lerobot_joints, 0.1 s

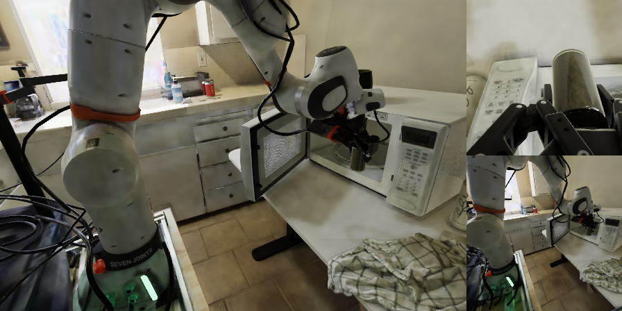R joints 0 18 -1 -123 -3 167 3, 674 -13 196, 42 -2 -91, 2 100 -1, 45. Camera 63 -472 544, 34 84 -42, 90 -42 -9
{"j1.pos": 0.0, "j2.pos": 17.7, "j3.pos": -1.4, "j4.pos": -123.3, "j5.pos": -3.1, "j6.pos": 167.2, "j7.pos": 2.5, "grip.pos": 53}

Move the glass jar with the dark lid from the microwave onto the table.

{"j1.pos": -1.0, "j2.pos": 23.0, "j3.pos": -0.2, "j4.pos": -122.6, "j5.pos": -2.4, "j6.pos": 172.1, "j7.pos": 1.3, "grip.pos": 6}
